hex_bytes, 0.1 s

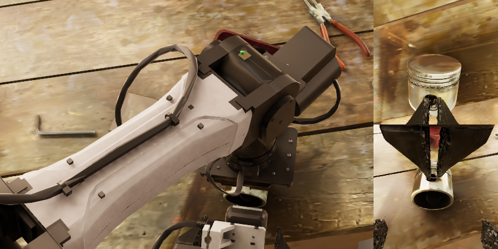R 7 698 196, 17 47 87, 98 -2 -18, 85. L 19 689 264, 0 100 7, 99 1 -16, 10. Camera 761, -7 90 44, 100 8 0

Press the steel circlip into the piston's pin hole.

80080080080080080014D7F57FA82A8157E2805F64
